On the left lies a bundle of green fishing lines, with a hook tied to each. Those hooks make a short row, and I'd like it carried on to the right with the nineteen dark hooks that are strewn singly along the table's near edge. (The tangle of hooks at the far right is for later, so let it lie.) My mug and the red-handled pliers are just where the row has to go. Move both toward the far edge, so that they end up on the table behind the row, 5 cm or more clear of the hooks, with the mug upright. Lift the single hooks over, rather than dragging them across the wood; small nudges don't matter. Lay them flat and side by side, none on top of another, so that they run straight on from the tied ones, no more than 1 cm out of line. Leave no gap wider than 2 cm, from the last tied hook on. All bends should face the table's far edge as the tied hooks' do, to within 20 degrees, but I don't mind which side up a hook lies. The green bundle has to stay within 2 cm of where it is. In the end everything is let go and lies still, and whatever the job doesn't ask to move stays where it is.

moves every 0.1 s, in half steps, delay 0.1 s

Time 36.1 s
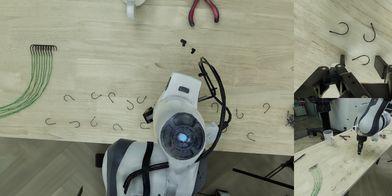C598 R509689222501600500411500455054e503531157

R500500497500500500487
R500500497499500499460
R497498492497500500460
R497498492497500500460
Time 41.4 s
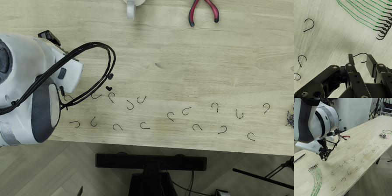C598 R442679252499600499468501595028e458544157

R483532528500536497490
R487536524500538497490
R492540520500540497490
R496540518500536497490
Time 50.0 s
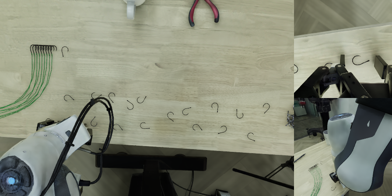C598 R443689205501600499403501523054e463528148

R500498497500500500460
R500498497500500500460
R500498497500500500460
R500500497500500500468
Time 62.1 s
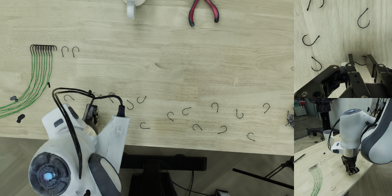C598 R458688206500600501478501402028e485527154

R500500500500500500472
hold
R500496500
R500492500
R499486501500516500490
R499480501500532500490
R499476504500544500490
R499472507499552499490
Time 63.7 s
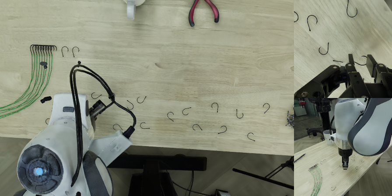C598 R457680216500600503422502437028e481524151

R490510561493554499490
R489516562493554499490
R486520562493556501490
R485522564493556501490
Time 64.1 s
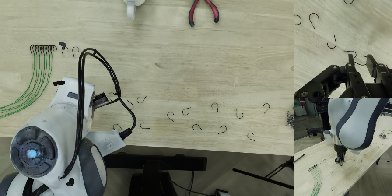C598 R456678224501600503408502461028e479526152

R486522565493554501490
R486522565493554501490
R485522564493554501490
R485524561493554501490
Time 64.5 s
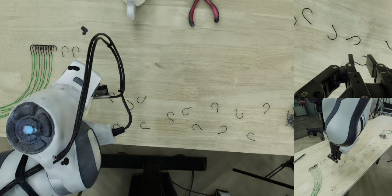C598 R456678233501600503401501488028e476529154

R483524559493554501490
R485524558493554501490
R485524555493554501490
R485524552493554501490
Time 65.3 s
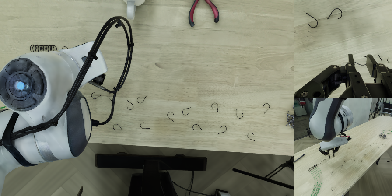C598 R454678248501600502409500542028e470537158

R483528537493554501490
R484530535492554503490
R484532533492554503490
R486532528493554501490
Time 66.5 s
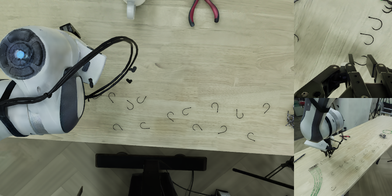C598 R454683256501600502471499596028e463547160

R486530497494538503490
R484530496493522504490
R486528497493510504490
R487526499493504504490
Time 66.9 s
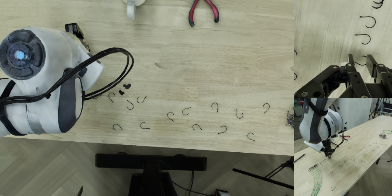C598 R454684256501600502487498599028e461548160

R487524499493502504490
R486524497493502504490
R486524497493502504490
R486522497493502504490
R487520499494500503490
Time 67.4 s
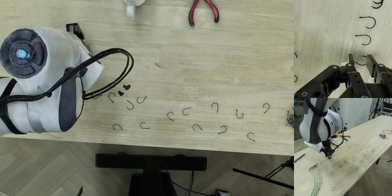C598 R453686256500600501489500599028e461550161

R493514501
R496508501
hold
hold
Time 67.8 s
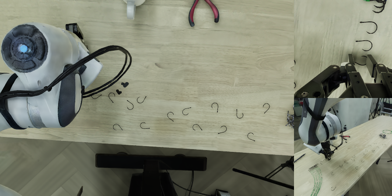C598 R452688256500600499489501599028e461552161

R501496499
R503496497
R503496497
R501496496
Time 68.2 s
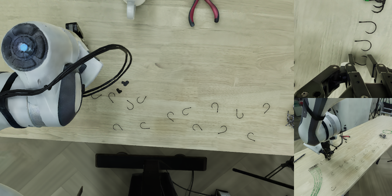C598 R452688257500600499488501599028e460552161

R501496496
R500498497
R500498497
R500498497
R500496497500500500526
R500496497500500500526
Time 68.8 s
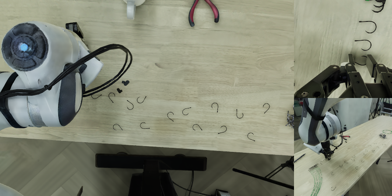C598 R452688257500600499488501599028e461552161

R500486494500500500526
R500476494500500500519
R494466477500484500510
R489460458499468499500
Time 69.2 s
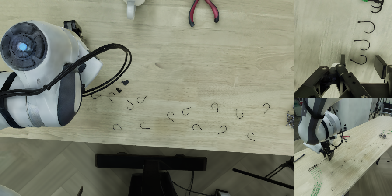C598 R452686257499600499486500599054e461550161

R479466431499456499500
R470472411499450499500
R476480422501460499500
R476486419504460499500
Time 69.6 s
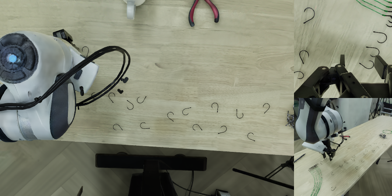C598 R448682248499600496465503594054e460544157

R476490417506458497500
R482494431506464497500
R479494428506460497500
R479496428507456499500
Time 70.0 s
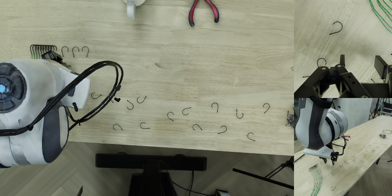C598 R444682237499600496448503586054e460538154

R484494445507464499500
R486498449507462499500
R487498456507460499500
R489500463507464499500
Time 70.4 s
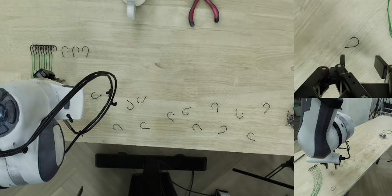C598 R441683229500600496433503574054e459534151

R490506470507464499500
R493510479507462499500
R494512486506464500500
R496508493507474501500
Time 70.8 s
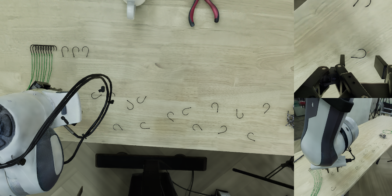C598 R440685224501600496421503561054e460533151

R499510501507470501500
R500512506507464501500
R501512507507466501500
R500514508507460501500
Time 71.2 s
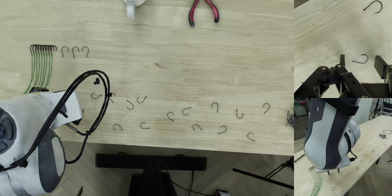C598 R440686223501600496412503548054e461533151

R500514508507454501500
R497514508507464501500
R497514508507478501500
R496514510507488501500
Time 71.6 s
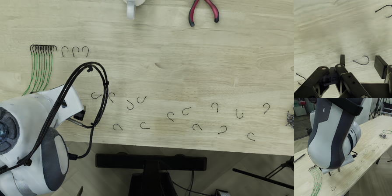C598 R440686222501600496405502532054e463533152

R496514510508494500500
R496514510508496500500
R496514510507496499500
R496512510506496500500
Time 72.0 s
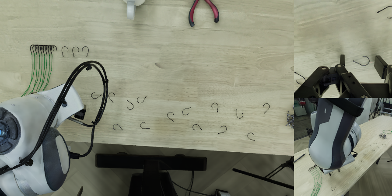C598 R440687222501600496405502530054e463534153

R494512511506498500500
R494510508
R497508506
R499504504
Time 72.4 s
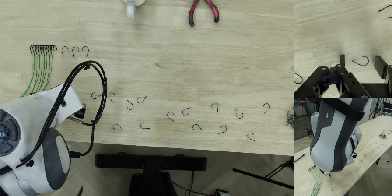C598 R440688223501600498404501528054e463535153

R499500504
R499498504
hold
hold
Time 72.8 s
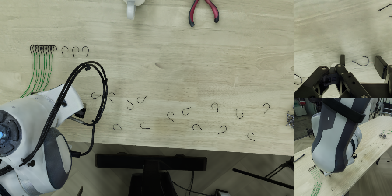C598 R440689223501600499404501529054e463535153

hold
hold
hold
hold
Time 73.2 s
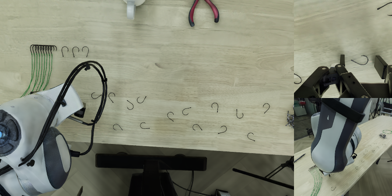C598 R439688224501600499404501529054e463535153

hold
hold
R501500499500500500460
R501500499500500500460
R501500499500500500460
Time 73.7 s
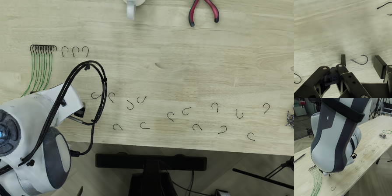C598 R439688224501600499404501529042e463535153

R501500499500500500460
R501500499500500500468
R501500499500500500472
R501500499500500500472
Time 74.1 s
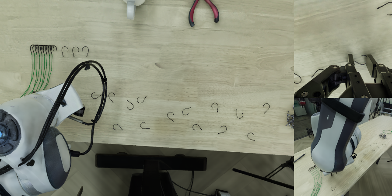C598 R439688224501600499404501529028e463535153

R501490499500500500472
R501478499
R511464514500516500490
R520452528500532500490
R535452549499542499490
R545458565497546500490
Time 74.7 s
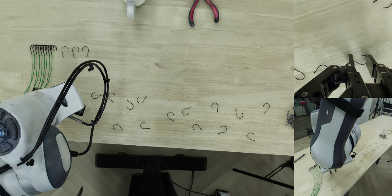C598 R442685228501600500408501540028e464534153

R537470557497538500490
R538484561496540501490
R538494566496542501490
R530502561497536500490
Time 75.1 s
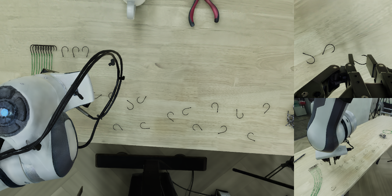C598 R449680237501600500419501558028e466534154

R533508569499540501490
R533512569499544501490
R521510555499534501490
R520512554497536500490
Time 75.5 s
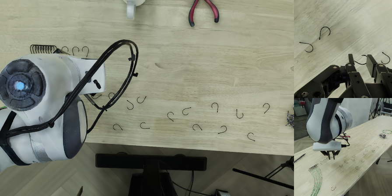C598 R455680246501600500432500573028e467538157

R516512549497538500490
R513510544499534501490
R510514538499536501490
R506518531497536503490
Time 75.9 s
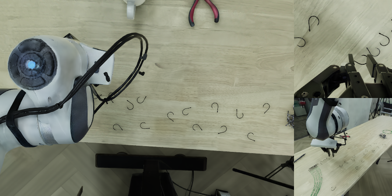C598 R459682252501600500446500584028e467543160

R504518527497534503490
R500514520499524501490
R497516514499528501490
R494516508499534501490
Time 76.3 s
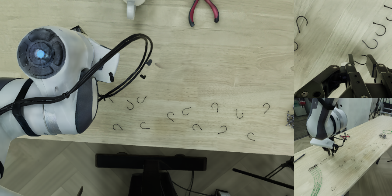C598 R460684255500600500459500591028e467546161

R492516506497534500490
R490514504497540500490
R490510504497546500490
R490508504499534501490
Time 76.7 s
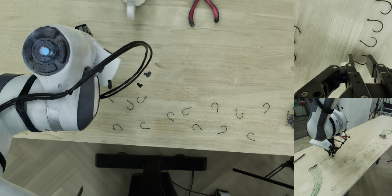C598 R461686255500600499478501598028e466548162

R490506504500520500490
R492504503500510500490
R493502504
R492500506
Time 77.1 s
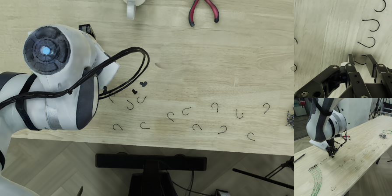C598 R461687255500600499486501599028e465549162

R492500506
R492500506
R492502503
R494502500
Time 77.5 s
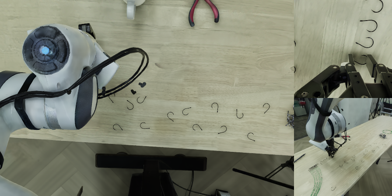C598 R460687256500600500488500599028e464550162

hold
hold
hold
hold
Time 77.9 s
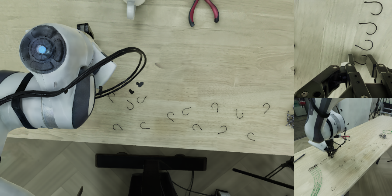C598 R459688256500600499488501599028e463551162

hold
R500498500499498501526
R500498500499498501526
R499484499499498501526
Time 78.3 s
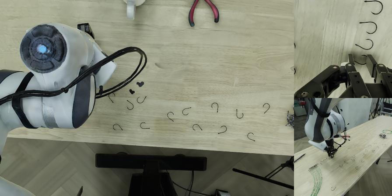C598 R459687256500600499488501599035e463550162

R499472496500500500519
R483464472500484500510
R466458446500470500500
R453462419497462500500
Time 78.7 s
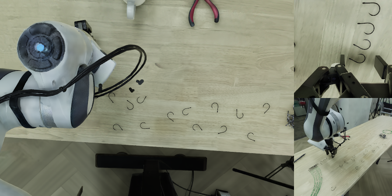C598 R458685256500600499482501598054e462548161

R446468401499460499500
R450474400501464499500
R452480398503464500500
R455482398503464500500
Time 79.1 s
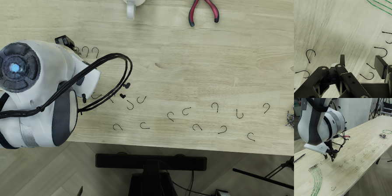C598 R448683245500600497465503594054e459542156

R459482402504464499500
R457480404506464500500
R453480402506462500500
R456480405506464500500
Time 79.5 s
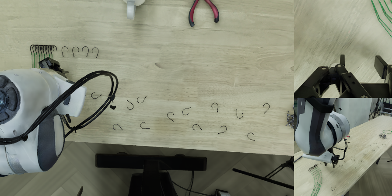C598 R441684233500600497449503586054e457537152

R455480404506462500500
R455482404506460500500
R460482415506464500500
R463484418506462500500
